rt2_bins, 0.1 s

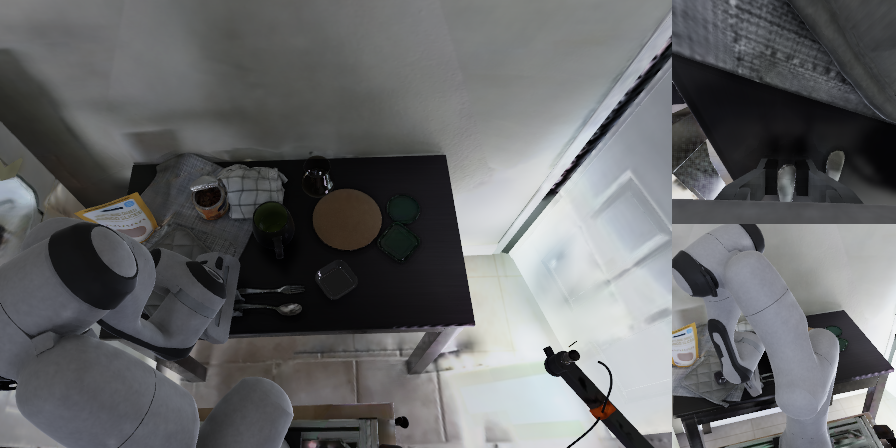R 339 74 16, -3 -45 -89, 100 -6 0, 13. Camera 1 -162 1105, 46 0 -89, 0 -100 0

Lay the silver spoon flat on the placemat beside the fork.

0 128 128 128 128 128 128 222
